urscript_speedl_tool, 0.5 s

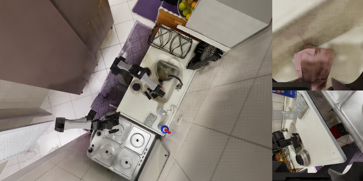R -173 1268 -81, 67 70 25, -65 72 -25, 53. L 224 1447 155, 5 100 -3, -56 5 83, 74. Camera 1466, 0 99 10, 100 0 0

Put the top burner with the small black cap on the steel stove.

speedl(in_tool([0.000, 0.000, 0.000, 0.00, 0.00, 0.00]), a=5) # right
rq_move(73) # right
speedl(in_tool([0.017, 0.027, -0.147, -0.02, 0.09, 0.02]), a=5) # left
rq_move(0) # left
